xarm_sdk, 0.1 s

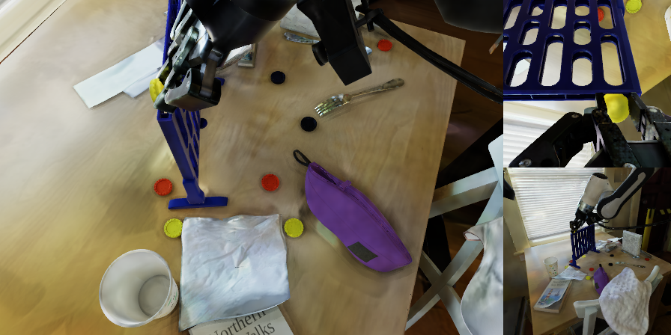R 764 265 260, 57 7 -82, -14 99 -1, 29. Camera 657 484 531, 4 -45 -89, -100 -9 0
arm.set_servo_cartesian([764.4, 265.2, 260.4, -179.6, 35.0, -172.0])
arm.set_gripper_position(278)

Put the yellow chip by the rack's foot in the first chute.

arm.set_gripper_position(411)
